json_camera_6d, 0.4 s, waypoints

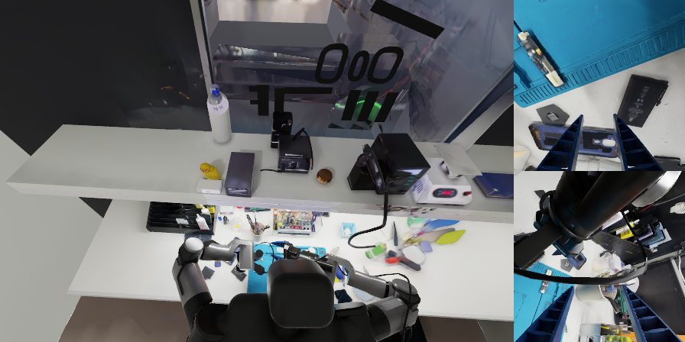R 81 391 1073, -80 -6 59, -4 -99 -15, 60. L -80 517 1209, -10 51 85, -44 75 -50, 35. Camera 1303, 1 -64 -77
{"right": {"position": [0.081, 0.391, 1.073], "rotation": [-0.596, 0.147, -0.790, -0.039, -0.987, -0.154], "gripper": 0.060}, "left": {"position": [-0.080, 0.517, 1.209], "rotation": [0.894, 0.422, -0.151, -0.438, 0.750, -0.497], "gripper": 0.035}}

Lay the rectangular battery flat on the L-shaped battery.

{"right": {"position": [0.081, 0.391, 1.073], "rotation": [-0.596, 0.146, -0.789, -0.038, -0.987, -0.154], "gripper": 0.060}, "left": {"position": [-0.098, 0.560, 1.184], "rotation": [0.778, 0.577, -0.250, -0.613, 0.609, -0.503], "gripper": 0.035}}
